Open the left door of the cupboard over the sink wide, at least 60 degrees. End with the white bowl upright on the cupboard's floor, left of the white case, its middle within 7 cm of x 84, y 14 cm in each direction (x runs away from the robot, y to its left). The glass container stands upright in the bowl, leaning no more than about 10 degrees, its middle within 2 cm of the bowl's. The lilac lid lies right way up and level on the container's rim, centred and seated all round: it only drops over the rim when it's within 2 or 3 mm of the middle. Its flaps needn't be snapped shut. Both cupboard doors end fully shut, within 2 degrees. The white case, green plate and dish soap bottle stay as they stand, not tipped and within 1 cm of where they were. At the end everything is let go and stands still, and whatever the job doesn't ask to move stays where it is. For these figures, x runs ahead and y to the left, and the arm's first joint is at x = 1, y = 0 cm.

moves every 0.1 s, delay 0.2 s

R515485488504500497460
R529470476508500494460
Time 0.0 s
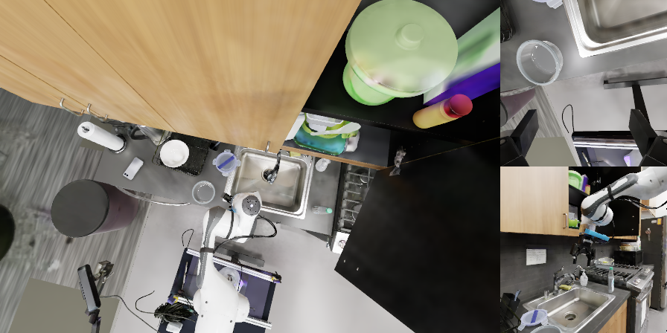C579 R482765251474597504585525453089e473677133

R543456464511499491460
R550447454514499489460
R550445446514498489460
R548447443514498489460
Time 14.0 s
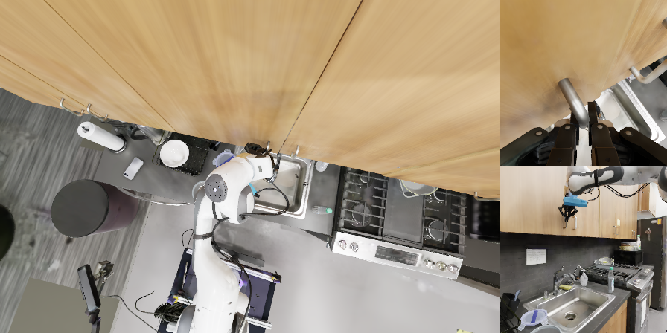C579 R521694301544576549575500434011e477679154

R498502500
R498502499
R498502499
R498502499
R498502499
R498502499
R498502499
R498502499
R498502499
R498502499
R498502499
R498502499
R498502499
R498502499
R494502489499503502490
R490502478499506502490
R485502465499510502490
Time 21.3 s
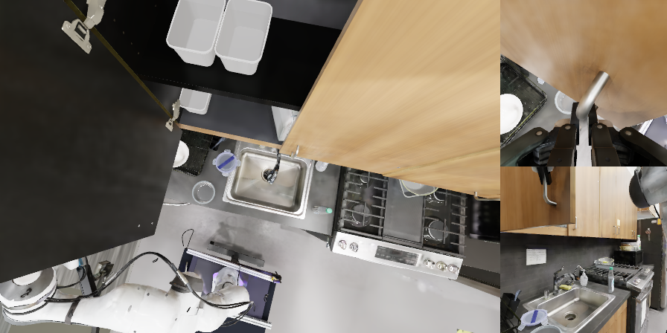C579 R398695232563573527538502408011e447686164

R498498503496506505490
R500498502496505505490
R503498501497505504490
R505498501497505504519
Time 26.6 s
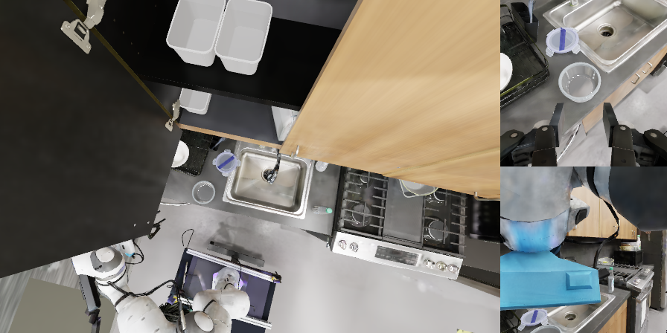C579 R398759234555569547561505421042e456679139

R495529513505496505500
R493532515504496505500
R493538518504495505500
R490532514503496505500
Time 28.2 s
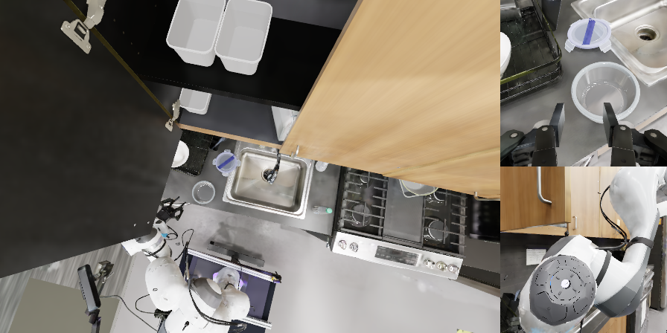C579 R408796254546562564576509436042e459682163

R487515536501495511500
R484511540501494512500
R483507548501492513500
R483505540501494512500
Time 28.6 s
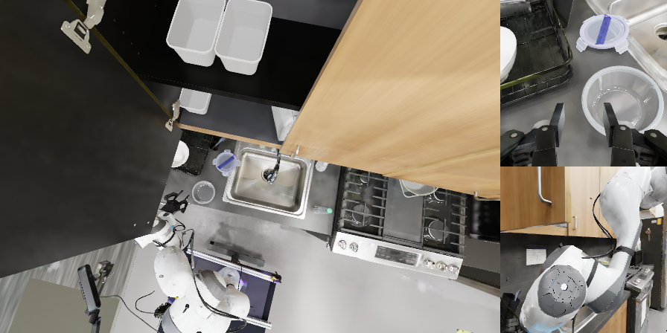C579 R410802264538563568581513443042e461684169

R484505543500495511500
R483504545500494511500
R482504552500492511500
R484503543500493510500
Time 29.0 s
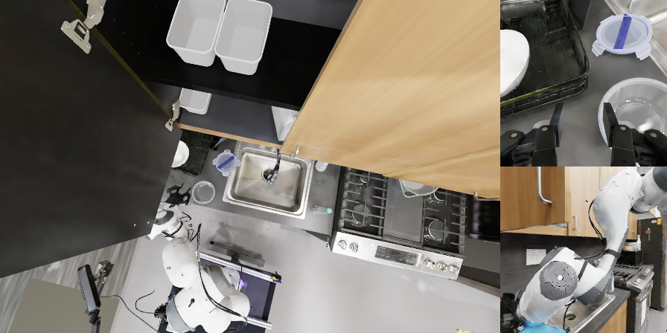C579 R411804274530565570584518448042e464686173

R485504546500493510500
R484504548500493510500
R484504553500491511500
R484504545499493510500
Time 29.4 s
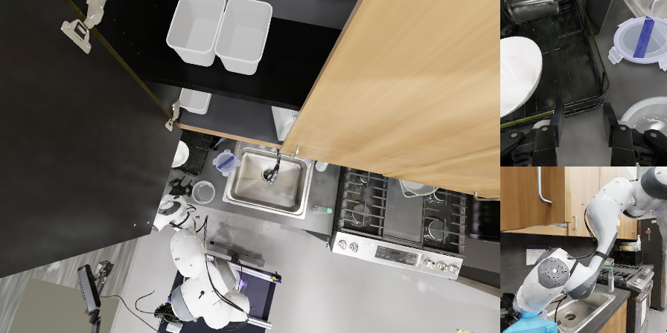C579 R411804287521566572586523455042e467689180

R485505547499493510500
R485505549500492510500
R484503553500492510500
R485504546500493509500
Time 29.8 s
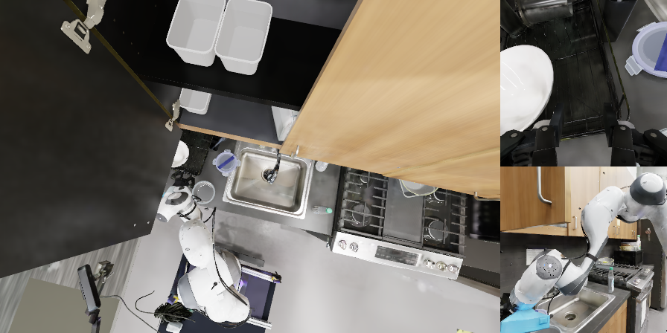C579 R412805298512567573588527461042e471693186

R485504543500494509500
R484504538500494509500
R484503535500495508500
R485502531500495508500
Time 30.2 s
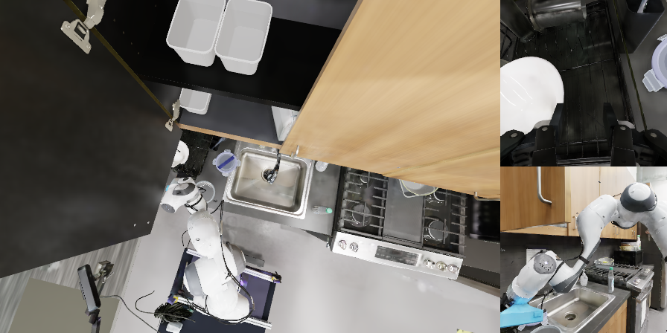C579 R412805308505567574589531466042e474698192

R485502528500496507500
R485502524501497507500
R486501522501497506500
R486501520501497506500
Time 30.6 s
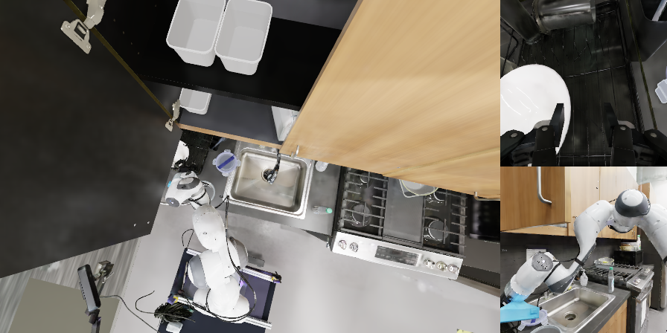C579 R412806315499568573589533470042e476702196

R487501520500498506500
R487501519500498506500
R487501517500498506500
R487501513500499505500
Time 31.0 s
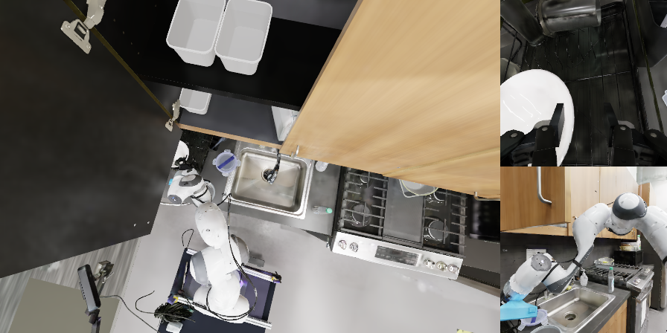C579 R411806318496567574590535472042e477704198

R487501511500499505500
R487500509500500505500
R487499508500500505500
R487499508500500505500
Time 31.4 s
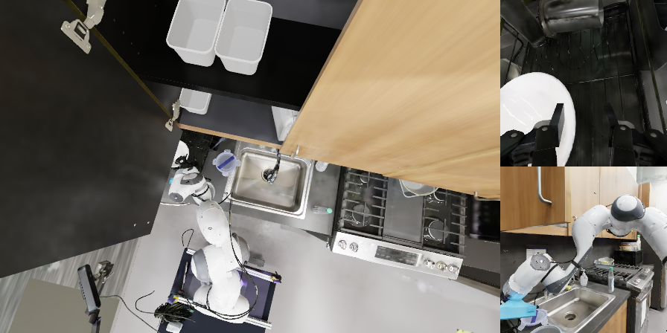C579 R411807320495568574590536474042e477706200

R489500507500500504500
R491501505500501503500
R494502502
R496501501
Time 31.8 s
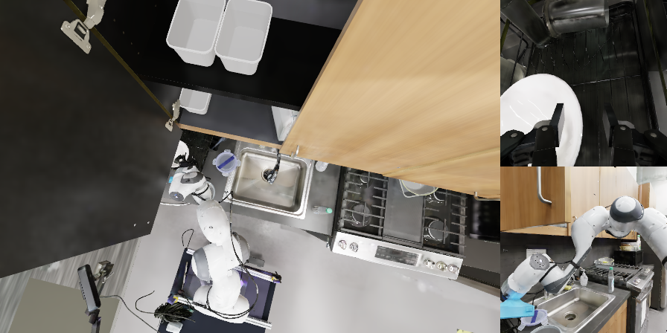C579 R410806322492567574589538474042e477707200

hold
R502499499
R503499499
R503499499
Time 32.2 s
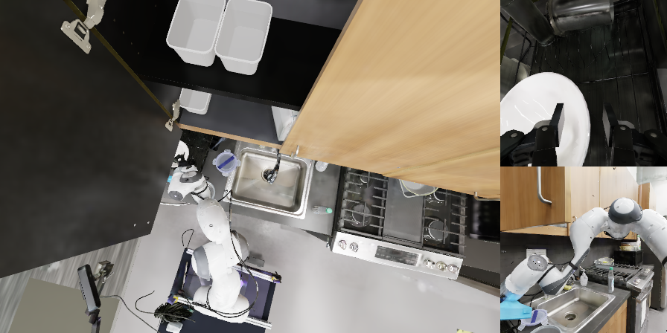C579 R407807323491567574588540474042e477708202

R503499498
R502498498
R502498498
R501498498
R502498498
R498506499
R495515500
R493521501
R491525503
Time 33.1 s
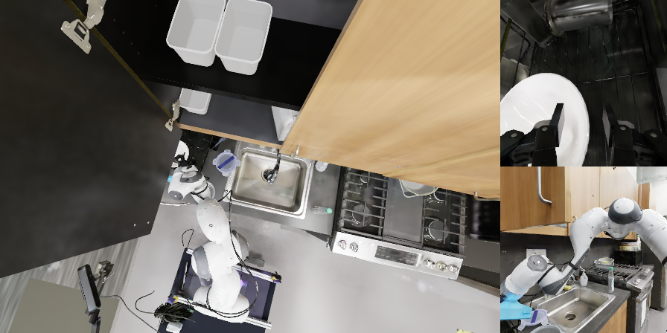C579 R408807323492567573588540473042e477709202

R491525504
R493519506
R494516508
R495514509
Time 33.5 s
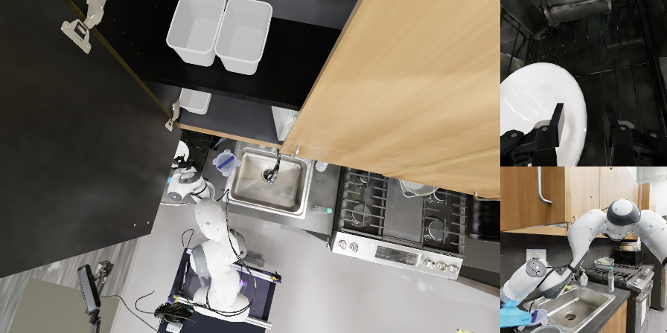C579 R406813321493568573588539473042e475710203

R494513509
R494514509
R493515509
R493515509
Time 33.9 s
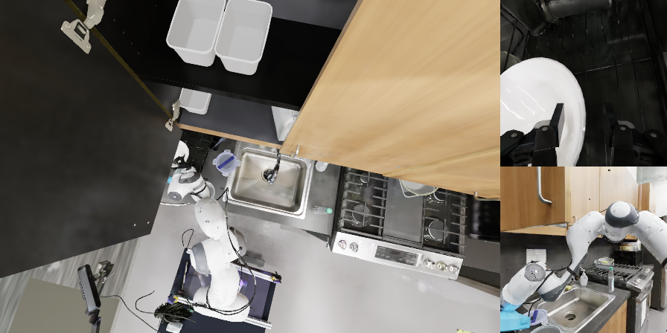C579 R405815322493568573588539472042e474712204

R495512508
R496509508
R497507507501499500460
R498505507502499500460
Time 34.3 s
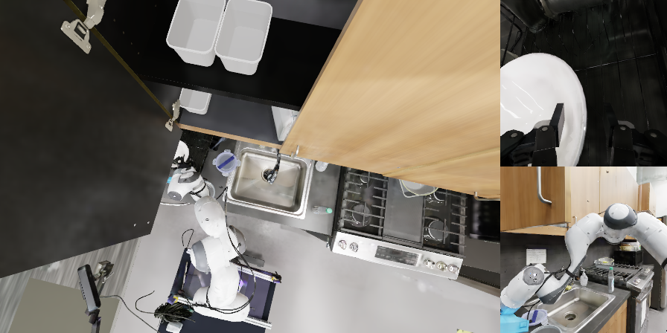C579 R404818322493568573588539472042e474714206

R498505506501499500461
R497506506501499500472
R497506505501500500482
R497504504501500500492
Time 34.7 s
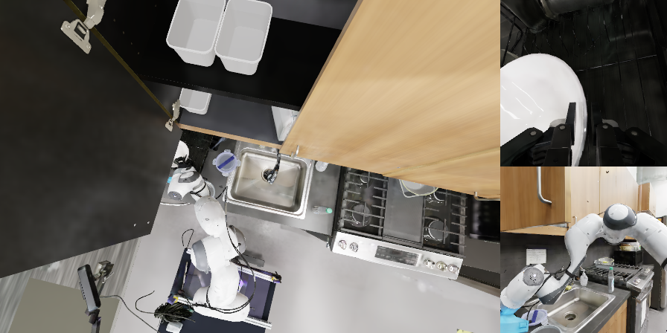C579 R404818323492568573588539473013e474714206

R499507501500500500494
R500508500499500500494
R501508498499500499495
R501507497
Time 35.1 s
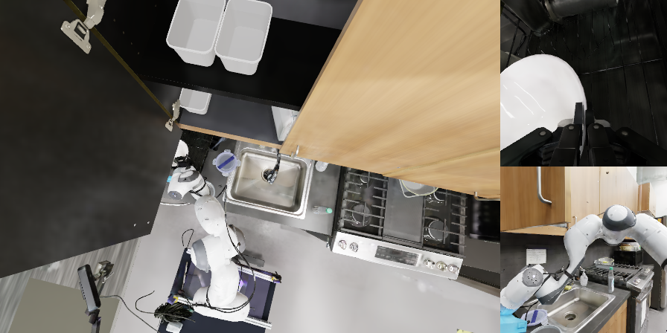C579 R403817324492566574588540474006e474715207

R501507497
R502508497
R502508497
R502508497
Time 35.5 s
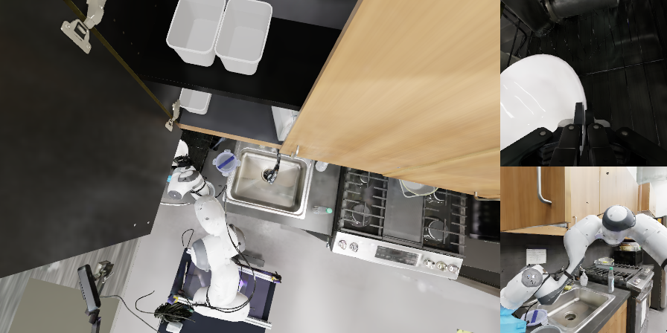C579 R403817325492566574588540474006e474716207

R502508497
R502508496
R502508496
R502507496
R502507496
R502508496
R502507496
R502507496
R502507496
R502507496
R502507496
R502507496
R505493495499502500495
R509479494500504502495
R525462488500507504495
R541446482501510506495
R557432476502512506495
R548439476503509504496
R548433470503509505496
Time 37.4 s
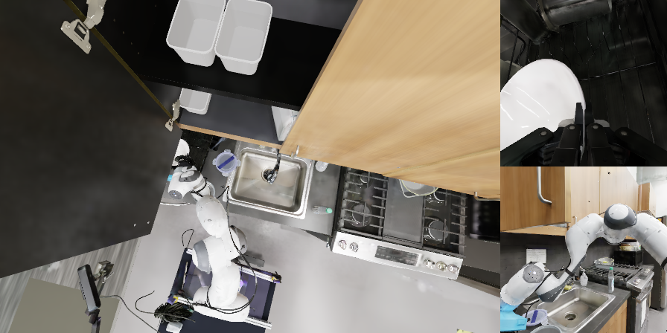C579 R405815325493566575585543470005e475714206

R548433464503510506496
R535445467502508506496
R542442464503510506496
R542452460502511505496
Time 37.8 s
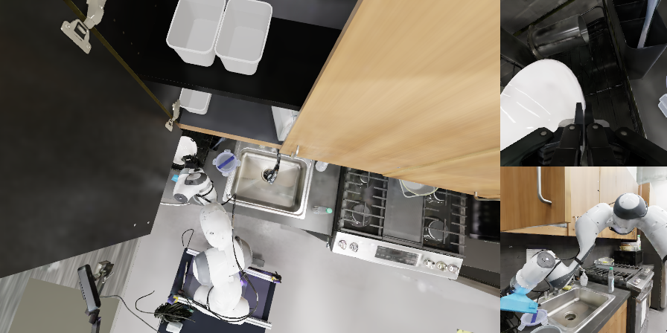C579 R420803322498564576580547463005e480703197

R544458456502513504496
R545463454502514503496
R534468460502511502496
R535469459502511501496
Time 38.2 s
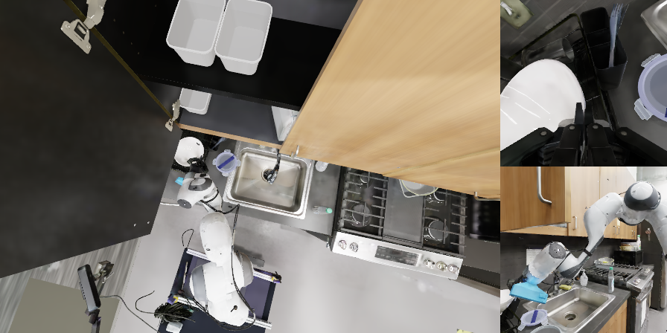C579 R431794316503563577575550456005e481694187

R537470459502512501496
R542470457502514502496
R537471463503512501496
R537467462503513501496
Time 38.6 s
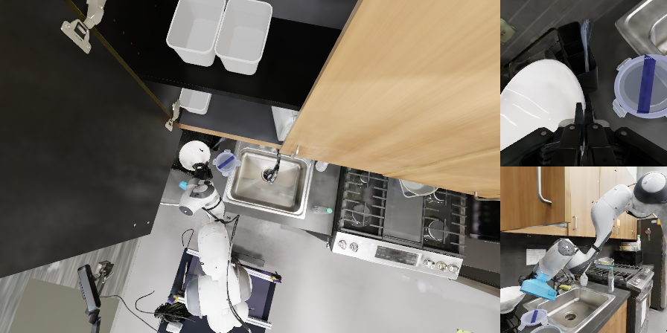C579 R440792308510564576570551449005e479688178

R537464461503514501496
R540462458503515501496
R533463463504513501496
R538453456504513500496
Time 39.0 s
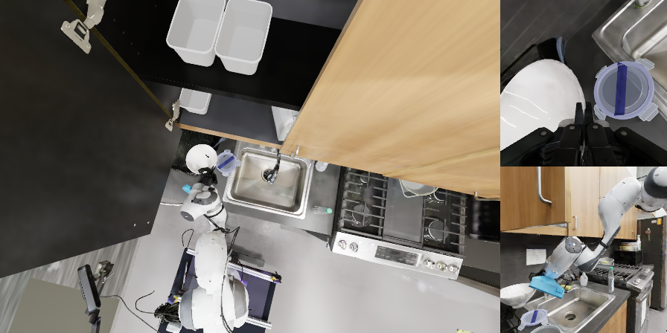C579 R451789300519564574562551440005e476683168

R541445450504513501496
R533449457504510500496
R532438454505509499496
R530430451505508499496
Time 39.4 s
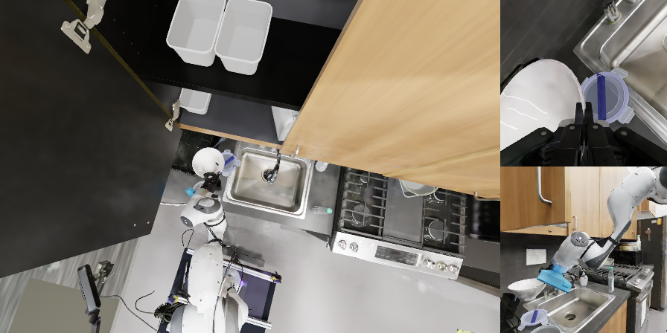C579 R461784291527565571554551433005e470679156

R522440460504506500496
R521431457505506500496
R520426454506507500496e477511409
R515438463506505500496
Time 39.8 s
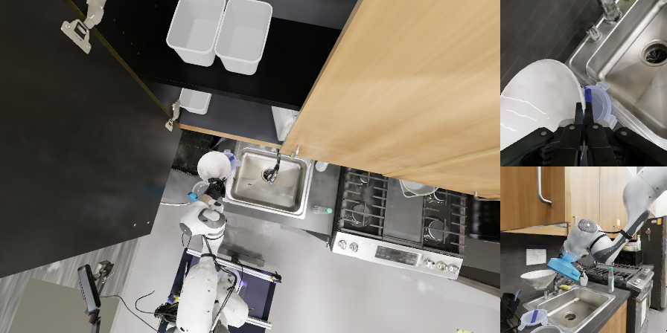C579 R469772282534565568548550428005e464678140

R518430461506506499496
R519424460506508499496
R516436468505506500496
R514428469506503500496
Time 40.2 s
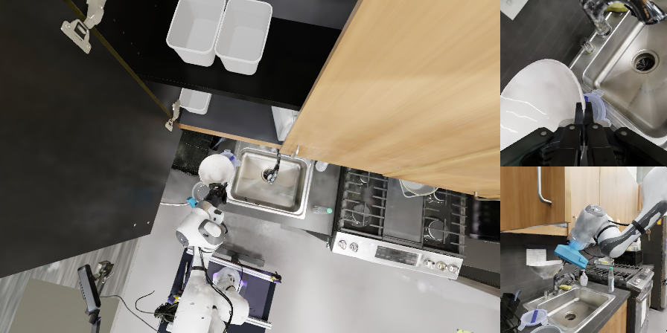C579 R473760275537565567545550426005e461679125

R514423470505501501496
R515413472505498501496
R511426478505497501496
R509421481505495502496
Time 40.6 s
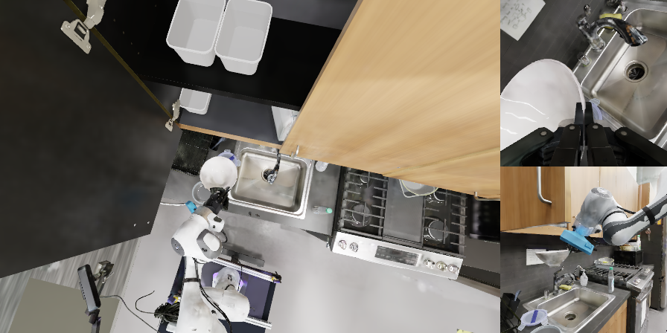C579 R478746268541564565542549424005e463681112

R507418485505493502496
R507409488504492502496
R505424491505494502496
R505421492504493503496e510507486
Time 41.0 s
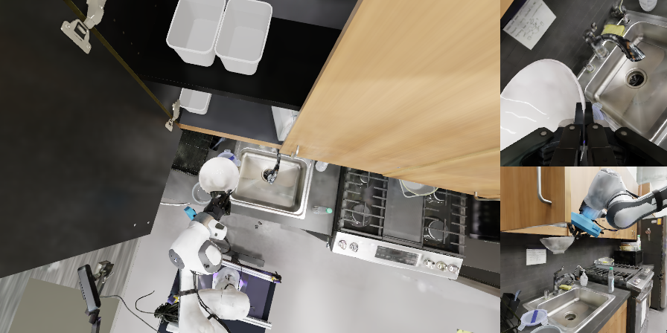C579 R482726263539564566545549426005e469684103

R504419493504492503496
R506409496504491503496
R505424496505493502496
R506421499504493502496
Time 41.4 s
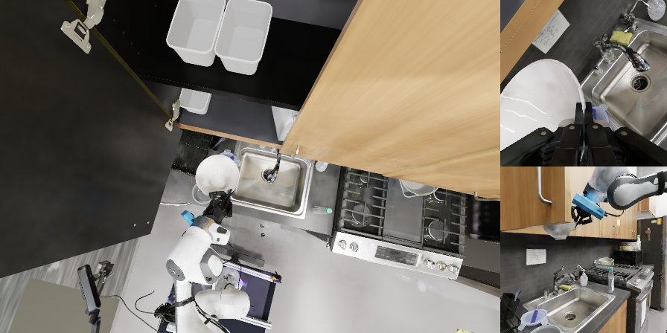C579 R483710262535564568549550428005e472685101

R508427515504493502496
R512424531503493503496
R513437539504494503496
R511452539503496503496
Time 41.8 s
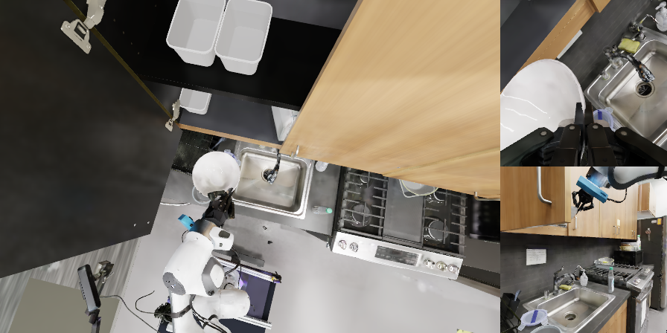C579 R486690263531563571554550432005e476684103

R508465534503497503496
R504471525503498503496
R503471518504498503496
R503471511505498503496
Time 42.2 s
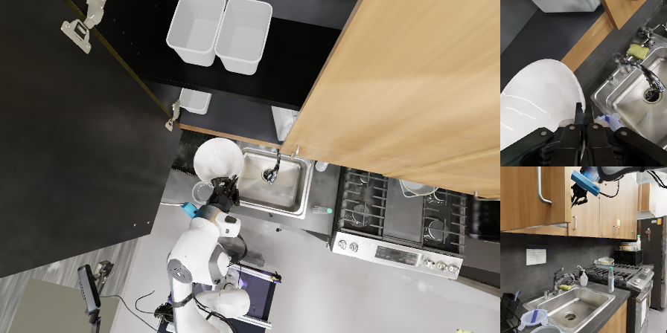C579 R490682274529564571556549433005e477680114

R503471507505498503496
R503471505505498503496
R502471505505498503496
R502472506505498503496
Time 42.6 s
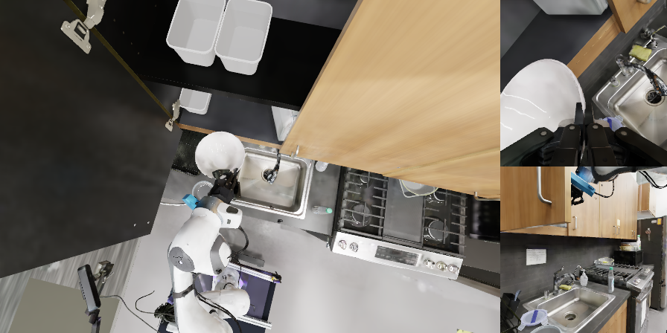C579 R491682279529564571555549433005e477679120

R501473504505498503496
R501473501505498503496
R501474498505498503496
R500474496505498502496
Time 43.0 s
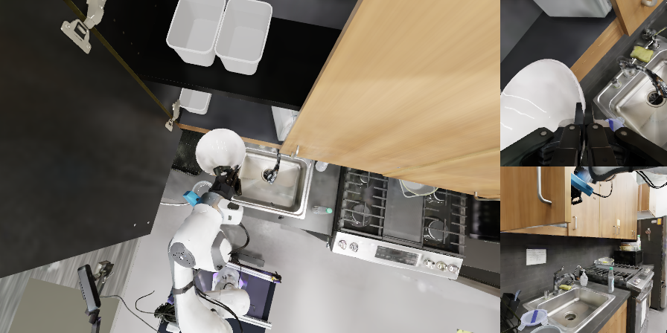C579 R491681282529564571555549433005e477678122

R500474495505498502496
R500474495505498503496
R500477495505498502496
R501484495504499502496
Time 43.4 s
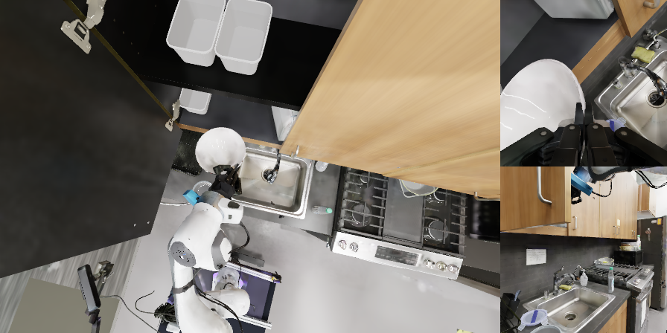C579 R491679282528564572556550433005e477678123

R500493496
R499499498
R498503500
R499504501
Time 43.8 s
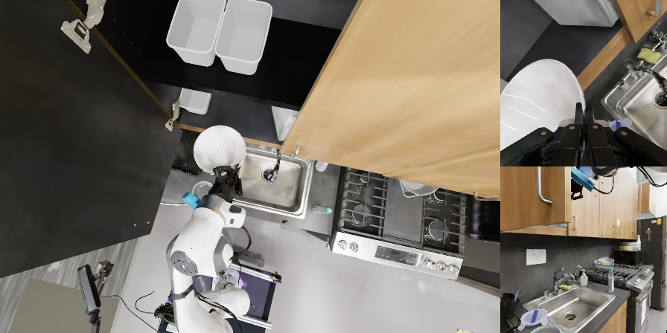C579 R492674281526562574555553436005e477678122

R499504501
R500503501
R500502500
hold
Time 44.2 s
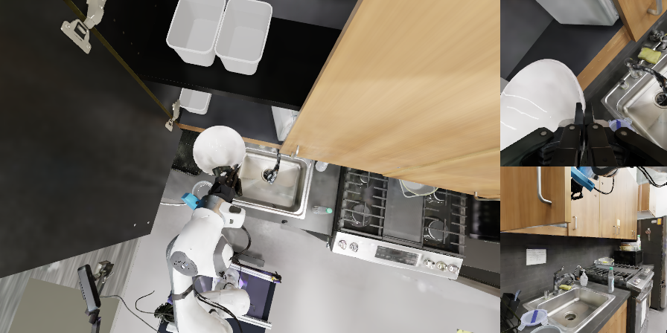C579 R491674281526562574555553436005e477678122

hold
hold
hold
hold
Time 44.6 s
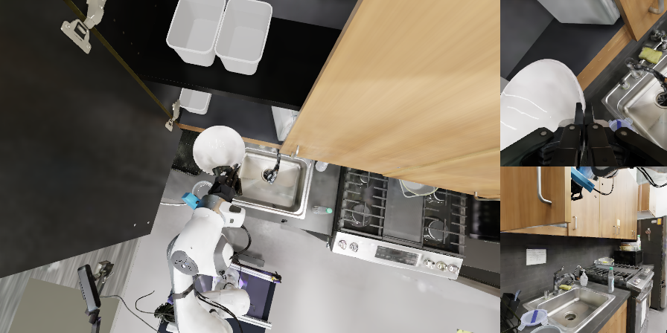C579 R491675281526562574555553436005e477678121

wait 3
R505501515
R509501530
R513502543
R515501554
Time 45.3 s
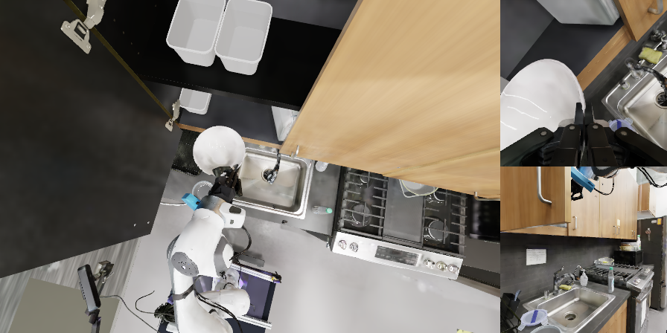C579 R491675281526562574555554436005e477678122

R515500561
R514497563
R514496563
R514495563
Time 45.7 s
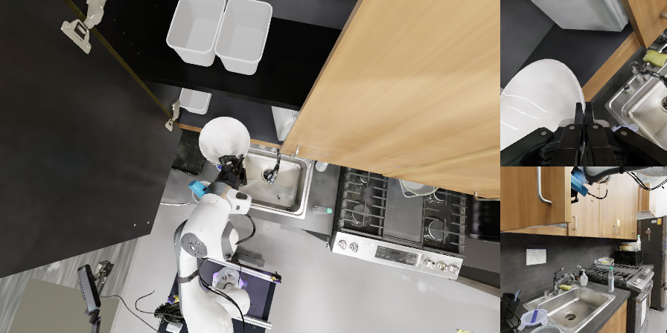C579 R496677292526562574554555436005e477677131

R514495562
R514495562
R513495562
R513495562
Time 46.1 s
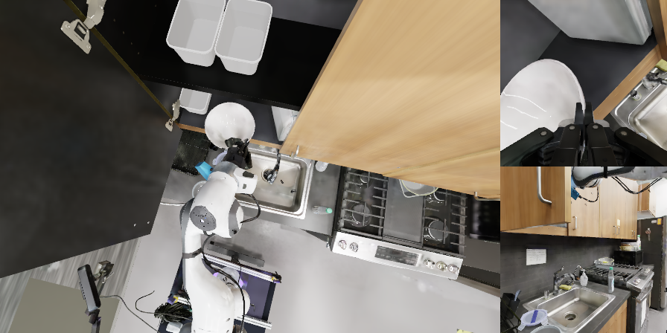C579 R499678305526562574554555436005e477677144

R509495548
R509501544
R507506538
R506509534
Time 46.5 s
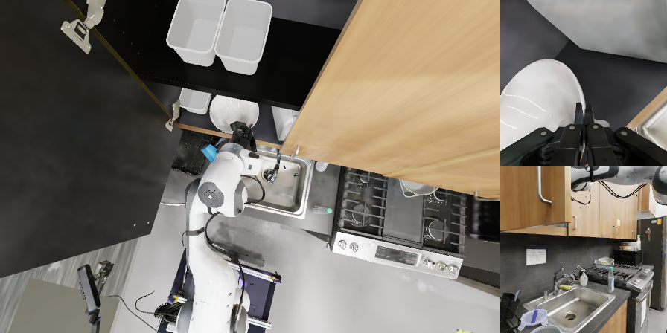C579 R503678320526561575554555436005e476680160

R504507528
R502509520
R500509514
R499510510
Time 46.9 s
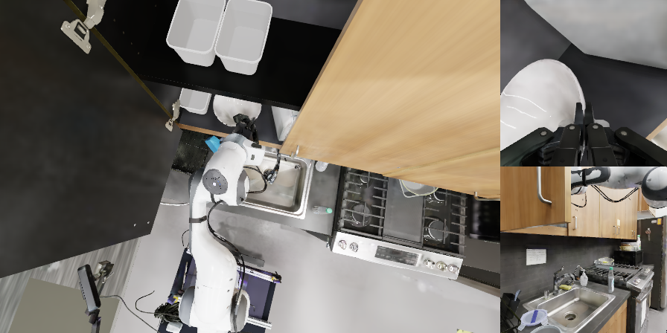C579 R505681327526562574554554436005e476683167

R499510508
R498510506
R498511505
R498512504
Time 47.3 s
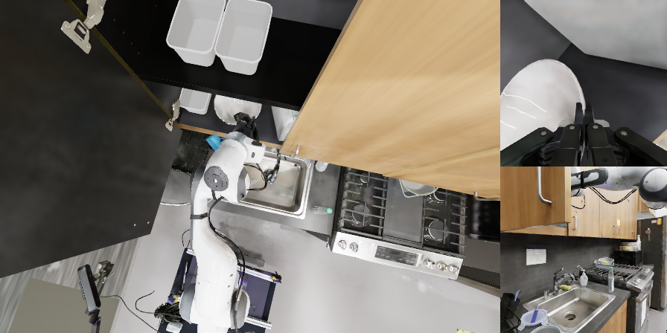C579 R505683329526562574554554436005e476683169

R498513504
R499511503
R499508502
R499505501
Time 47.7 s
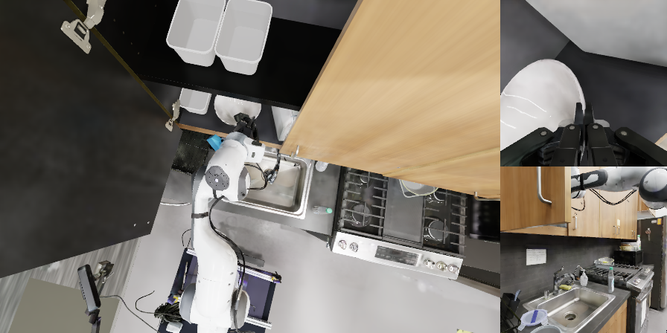C579 R505686330526561574554554436005e476683169

R498503501
R498503501
R498502501
R498502501
R498501501
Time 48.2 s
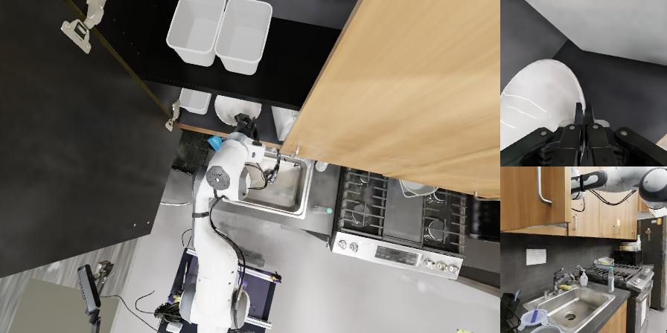C579 R505687330526562574555554436005e476683169

R498500501
R498500501
hold
hold
hold
